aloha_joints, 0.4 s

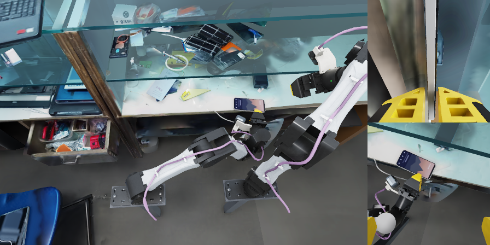R joints -47 91 110 -93 -28 -58, 261 -383 703, 51 15 -84, 27 -96 0, 93. L joints -70 165 107 58 -59 -90, 342 -312 406, 98 -20 0, 0 0 100, 8. Camera -170 35 1261, 49 -1 -87, -5 -100 -2
[-1.222, 2.875, 1.864, 1.004, -1.021, -1.576, 0.08, -0.814, 1.592, 1.923, -1.623, -0.497, -1.020, 1.00]

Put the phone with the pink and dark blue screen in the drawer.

[-1.230, 2.836, 1.838, 0.976, -1.035, -1.580, 0.00, -0.814, 1.592, 1.923, -1.623, -0.497, -1.020, 1.00]
